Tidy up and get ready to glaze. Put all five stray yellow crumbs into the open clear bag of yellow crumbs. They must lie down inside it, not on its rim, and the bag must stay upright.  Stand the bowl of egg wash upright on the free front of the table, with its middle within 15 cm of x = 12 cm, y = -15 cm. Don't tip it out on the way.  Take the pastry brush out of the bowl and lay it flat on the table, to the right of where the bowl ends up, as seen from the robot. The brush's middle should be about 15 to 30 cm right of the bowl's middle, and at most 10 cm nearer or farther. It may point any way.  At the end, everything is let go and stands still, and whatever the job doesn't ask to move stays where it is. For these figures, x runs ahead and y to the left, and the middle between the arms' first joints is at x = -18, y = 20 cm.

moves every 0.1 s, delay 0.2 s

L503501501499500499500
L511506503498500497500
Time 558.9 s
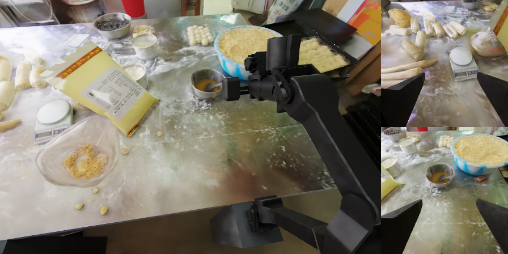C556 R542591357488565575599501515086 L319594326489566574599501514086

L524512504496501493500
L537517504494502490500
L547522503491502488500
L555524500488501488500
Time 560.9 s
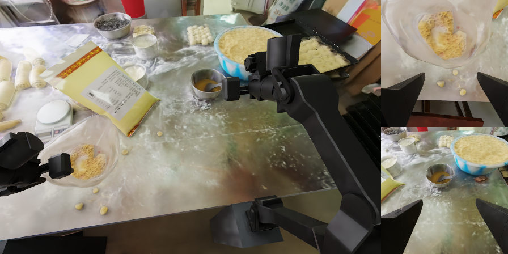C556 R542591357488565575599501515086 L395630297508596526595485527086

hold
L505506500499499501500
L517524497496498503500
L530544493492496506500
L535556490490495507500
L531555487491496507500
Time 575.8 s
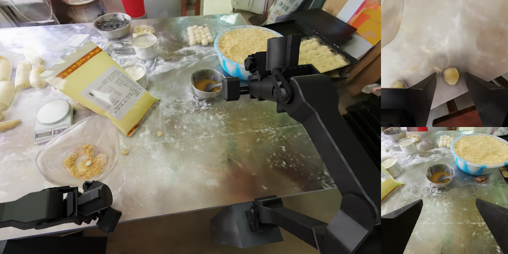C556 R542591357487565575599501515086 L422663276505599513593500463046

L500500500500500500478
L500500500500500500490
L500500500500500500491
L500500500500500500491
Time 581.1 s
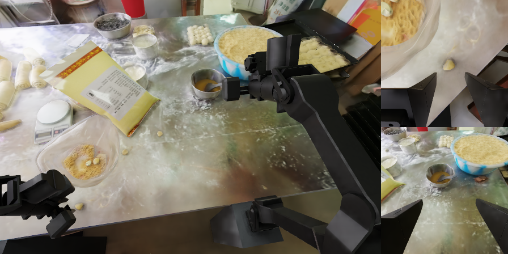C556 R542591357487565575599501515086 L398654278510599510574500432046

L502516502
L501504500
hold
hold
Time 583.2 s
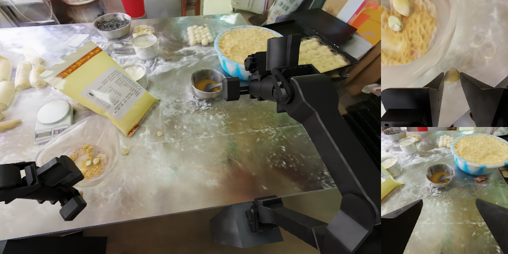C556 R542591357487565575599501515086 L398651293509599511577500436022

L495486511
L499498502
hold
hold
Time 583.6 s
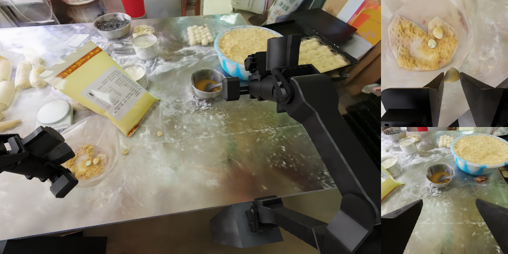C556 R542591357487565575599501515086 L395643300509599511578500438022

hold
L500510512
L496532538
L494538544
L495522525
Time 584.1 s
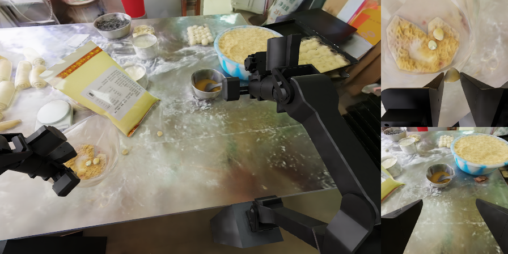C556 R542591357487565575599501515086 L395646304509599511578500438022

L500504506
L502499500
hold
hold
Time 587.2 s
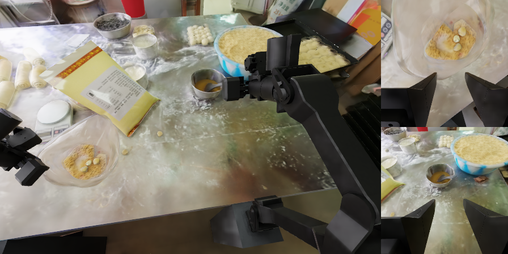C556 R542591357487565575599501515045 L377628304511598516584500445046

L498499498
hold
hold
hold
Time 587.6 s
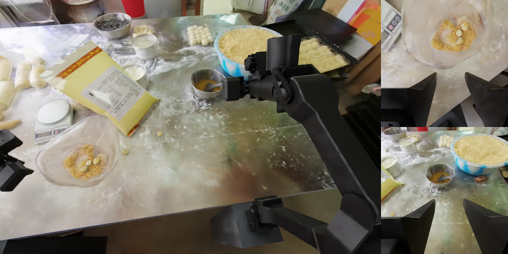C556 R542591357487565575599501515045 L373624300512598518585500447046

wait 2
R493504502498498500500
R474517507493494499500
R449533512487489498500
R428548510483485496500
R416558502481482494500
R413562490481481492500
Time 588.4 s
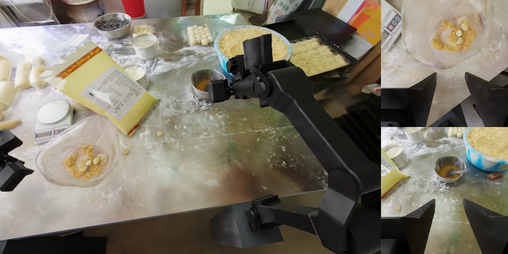C556 R524603361480576562596502529045 L373624300512598518585500447046

R420560481483483491500
R436550478487486491500
R461532483492492494500
R485513493497497497500
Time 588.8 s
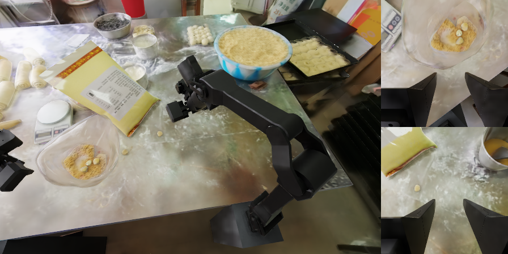C556 R495624355477589539587501549045 L373624300512598518585500447046

R498502499
hold
hold
hold
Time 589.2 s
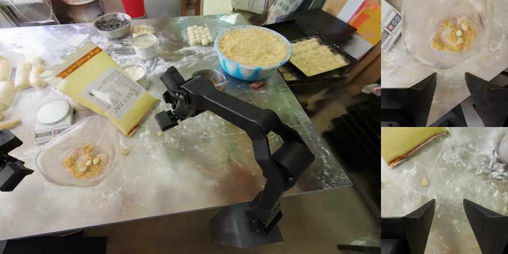C556 R489629352479592534585500553045 L373624300512598518585500447046

R493507501
R476523503
R456542503
R446553500
R451551496500500501500
R467536495
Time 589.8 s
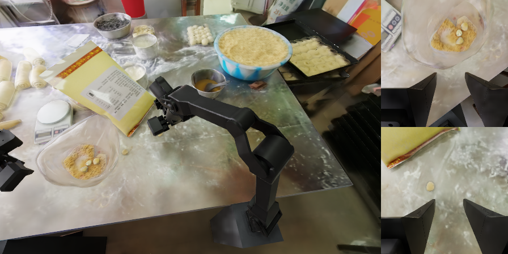C556 R474644353480592534585499553045 L373624300512598518585500447046

R486516498
R497502501
hold
hold
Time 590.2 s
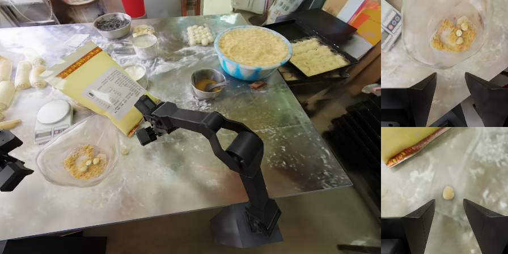C556 R466653351479592534585500553045 L373624300512598518585500447046

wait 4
R498509504
R493526510
R492531511
R495518506
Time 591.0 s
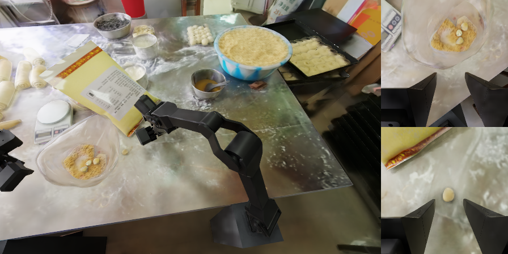C556 R465657353479592534585499553045 L373624300512598518585500447046

R498504501
R495498505
R499500502
hold
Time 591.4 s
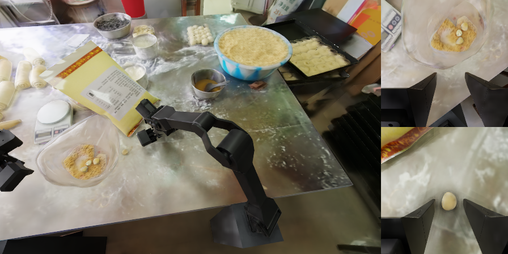C556 R464662355479592534585499553045 L373624300512598518585500447046

hold
R500501500500500500464
R500502500500500500464
R501501500500500500478
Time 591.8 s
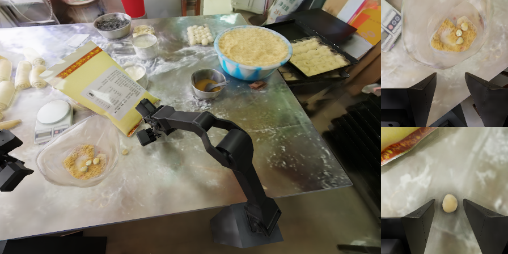C556 R464662355479592534585500553038 L373624300512598518585500447046

R501501499500500500491
R501501499500500500492
R500501500500500500492
hold
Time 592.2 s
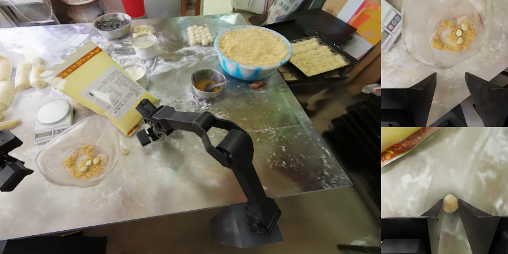C556 R464662355478591534585500553018 L373624300512598518585500447046

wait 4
R482494494501496504490
R438478476505485513490
R391456447509473524490
R370437418511465531490
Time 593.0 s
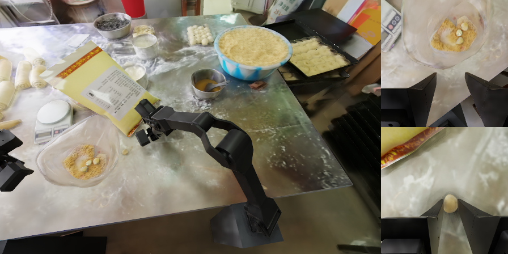C556 R455660352471589535581503559018 L373624300512598518585500447046

R423458444507478520490
R443462445505481516490
R456468455504486514490
R470476467502490510490
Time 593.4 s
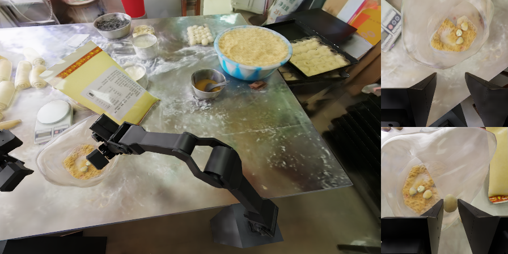C556 R420644329436572526553517583018 L373624300512598518585500447046

R493492491501497503490
R502499506
R500498500
R499497497
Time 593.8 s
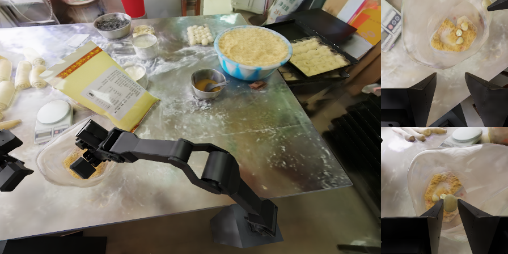C556 R411638320427565522543519588018 L373624300512598518585500447046

R499497500
hold
R500498500
hold
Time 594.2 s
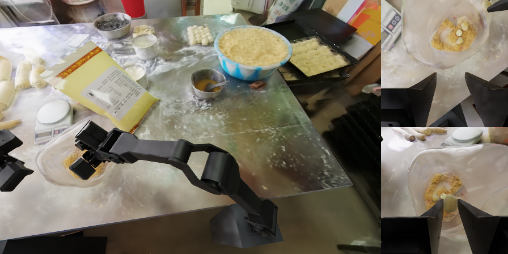C556 R410638319427565521542519589018 L373624300512598518585500447046

hold
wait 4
R488514493
R467542480
R463552474
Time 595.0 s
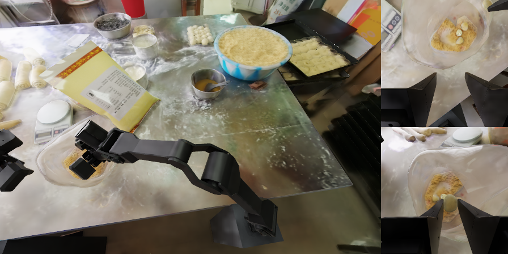C556 R409638319426564521542519589018 L373624300512598518585500447046

R480531484
R495506499
R500497504
hold
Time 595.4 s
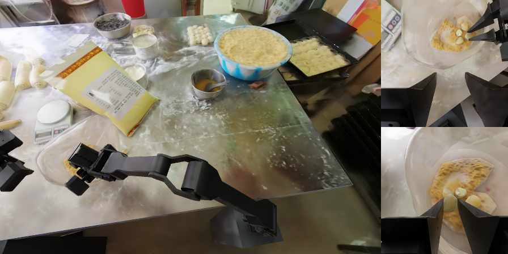C556 R400652312427565521542519589018 L373624300512598518585500447046

hold
hold
hold
R500499500499500500529
R499497499499500500529
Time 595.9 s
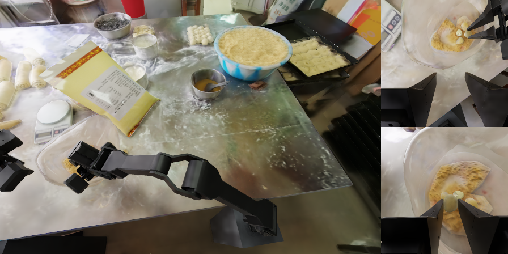C556 R400652313427565521542519589018 L373624300512598518585500447046

R500492498500500500521
R501489494
R501487493
R501487493
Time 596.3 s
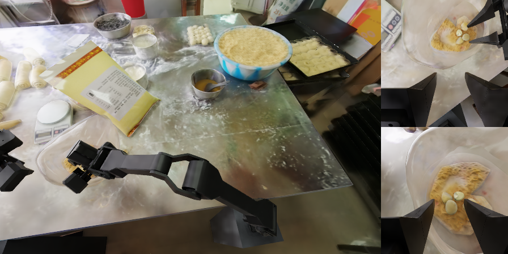C556 R400650312427565521542519589046 L373624300512598518585500447046

R501487492
R502487494
R501487494
R501488493
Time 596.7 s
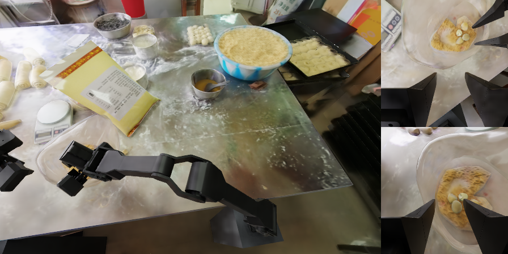C556 R400645309427565521542519589045 L373624300512598518585500447046

R501488493
R502487493
R501485494
R501487493
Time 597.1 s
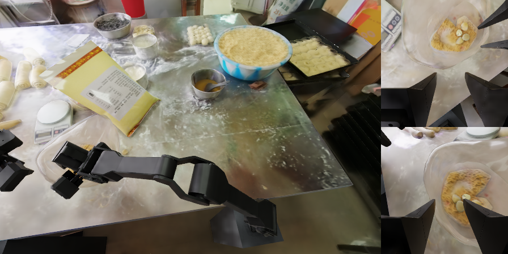C556 R401640306427565521542519589045 L373624300512598518585500447046

R500492496
R500498499
hold
hold
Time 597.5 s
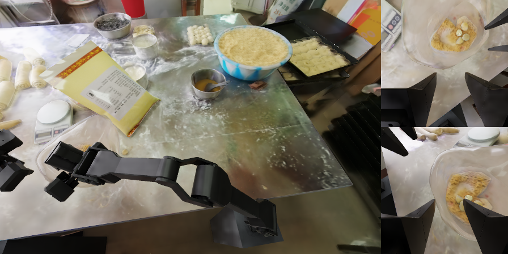C556 R401636304427565521541519589045 L373624300512598518585500447046

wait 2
R502502503
R507506510501499500500
R515513520503496500500
R523518528504494500500
R531522532506494501500
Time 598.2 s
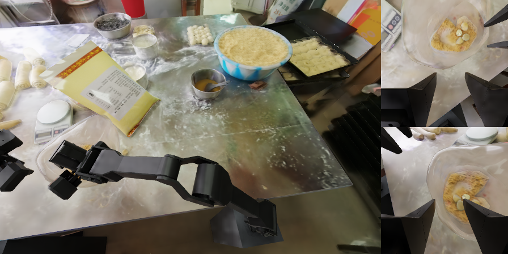C556 R404638308426565521540518590045 L373624300512598518585500447046

R538524534507493501500
R544525531507492501500
R549523529508492502500
R550520523508493502500
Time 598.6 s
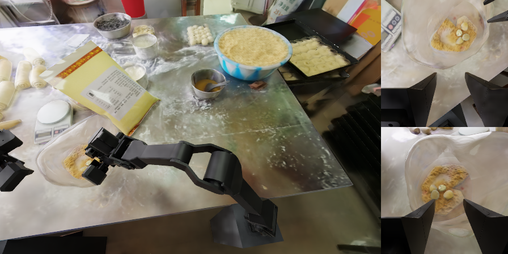C556 R419648321424562518531510594045 L373624300512598518585500447046

R547517515508494502500
R541514510507495502500
R532510505505496501500
R520505503504497501500
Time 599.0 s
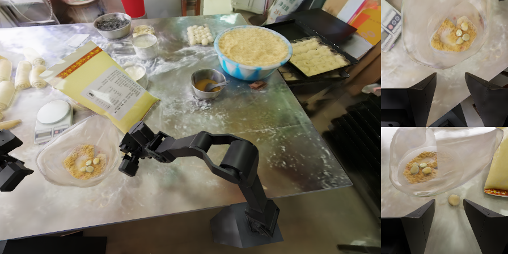C556 R436654328421558518524502597045 L373624300512598518585500447046

R508502500
hold
hold
hold
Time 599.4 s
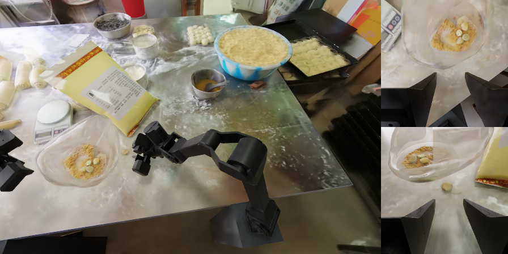C556 R443655330419556518520498598045 L373624300512598518585500447046

hold
R491503502
R472510506
R458516509
R464515506
R483508504
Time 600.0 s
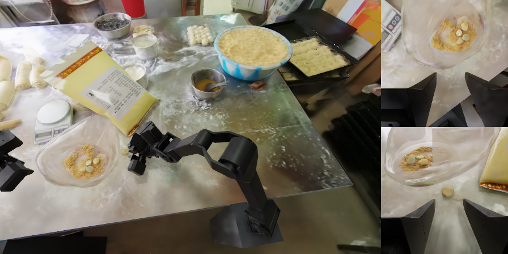C556 R433659331419556517520498598045 L373624300512598518585500447046

R496502501
hold
hold
hold
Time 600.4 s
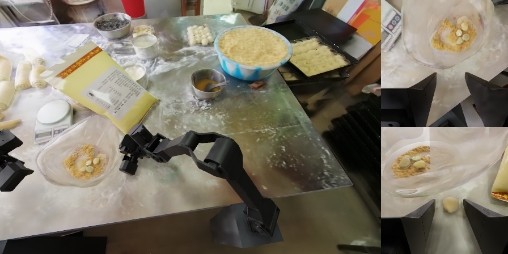C556 R429661332419556517520498598045 L373624300512598518585500447046

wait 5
R500500500499500500464
R500501500499500500464
R500499501500500500478
R501500501500501500489
R500499500500500500489
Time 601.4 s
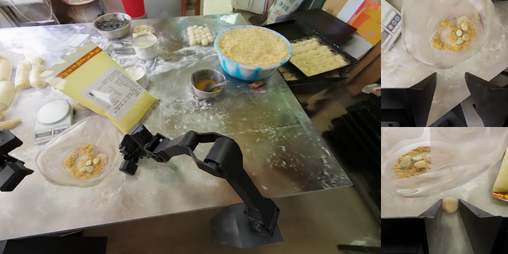C556 R429661332419556516519499598021 L373624300512598518585500447046

R500500500500500500489
hold
hold
hold
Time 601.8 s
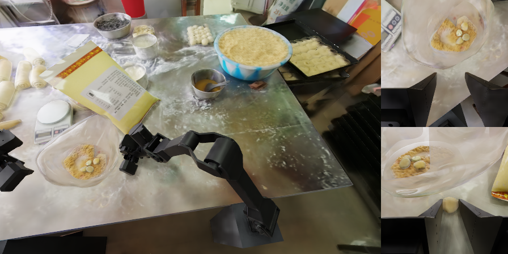C556 R429661332419556517520499598021 L373624300512598518585500447046

hold
R510493498
R529484494
R534481492
R519488495
R504496498
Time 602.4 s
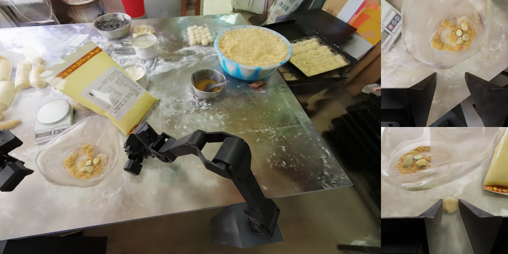C556 R438657331420557518521499598021 L373624300512598518585500447046

R499498499
R499498499
R499499499
hold
R499498499
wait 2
R493497497500501499490
R476490489499503499490
R457479478499505499490
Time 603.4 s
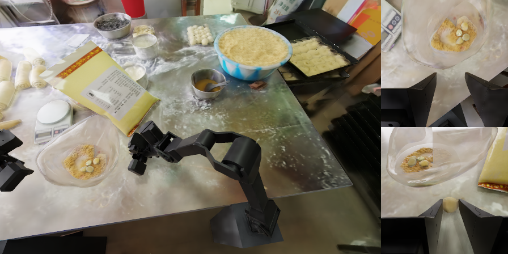C556 R438655330420557517520499598021 L373624300512598518585500447046

R450474469499506499490
R456473467499506500490
R472481476499505500490
R489492490
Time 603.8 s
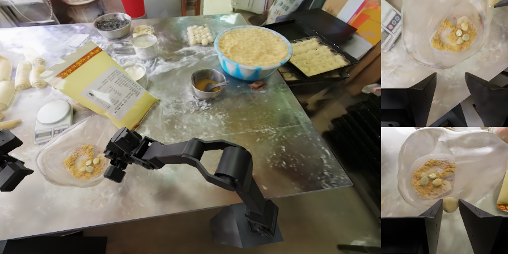C556 R422648320422558522526499596021 L373624300512598518585500447046

hold
hold
hold
hold
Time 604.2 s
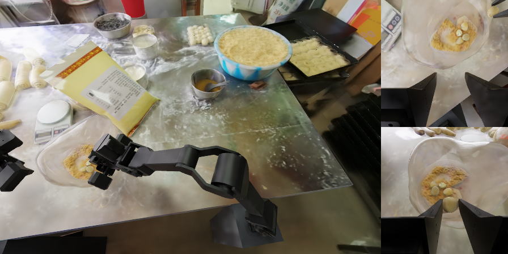C556 R417644316422558524530500595021 L373624300512598518585500447046

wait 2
R488507499
R466520497
R462524495
R479515496
R495502500
